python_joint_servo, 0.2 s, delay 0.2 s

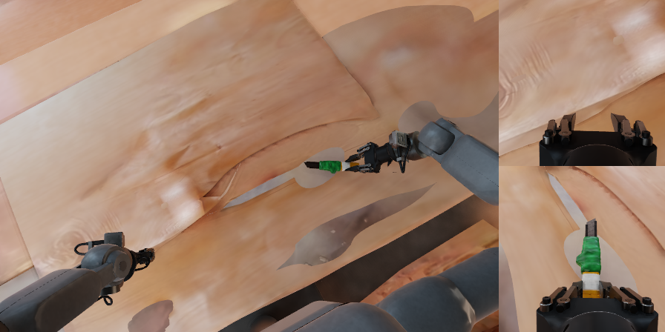R joints 18 -3 -88 83 44 8 -50, 360 -456 68, 27 51 -82, 88 -47 0, 26. L joints 125 52 -52 -112 -131 17 -24, 400 221 82, 21 -8 -98, -36 -93 0, 56. Camera 167 -12 1210, 28 -14 -95, -45 -89 0
right.servo_j([0.321, -0.058, -1.528, 1.454, 0.766, 0.140, -0.873])
right.gripper.move(0.026)
left.servo_j([2.183, 0.908, -0.900, -1.954, -2.290, 0.294, -0.417])
left.gripper.move(0.056)

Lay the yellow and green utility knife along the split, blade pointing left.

right.servo_j([0.330, 0.087, -1.520, 1.444, 0.650, 0.240, -0.972])
right.gripper.move(0.010)
